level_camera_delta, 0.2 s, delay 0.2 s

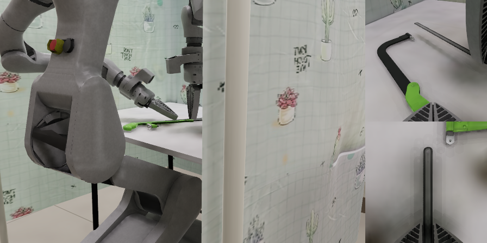R 34 239 1223, -1 100 0, -33 -1 94, 10. L -34 263 1322, 82 52 -24, -28 1 -96, 0. Camera 288, 0 21 98, 100 1 0

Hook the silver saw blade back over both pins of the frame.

R482503515500502499494 L499502500500500501500
